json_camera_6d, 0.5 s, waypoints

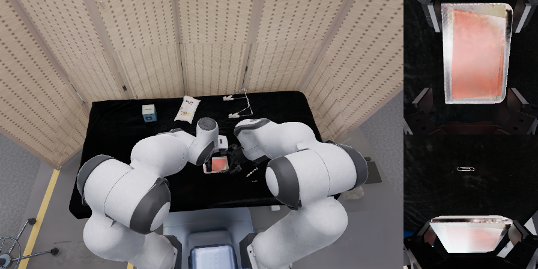R 112 149 1129, -65 45 61, 8 85 -53, 83. L 29 133 1106, 3 53 85, 9 85 -53, 85. Camera 1148, -2 -53 -85
{"right": {"position": [0.112, 0.149, 1.129], "rotation": [0.755, 0.291, 0.588, 0.085, 0.846, -0.527], "gripper": 0.083}, "left": {"position": [0.029, 0.133, 1.106], "rotation": [0.996, -0.089, 0.025, 0.088, 0.845, -0.527], "gripper": 0.085}}

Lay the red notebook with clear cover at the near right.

{"right": {"position": [0.255, 0.177, 1.131], "rotation": [0.752, 0.287, 0.593, 0.094, 0.845, -0.527], "gripper": 0.065}, "left": {"position": [0.081, 0.142, 1.114], "rotation": [0.974, -0.203, 0.105, 0.228, 0.825, -0.518], "gripper": 0.045}}
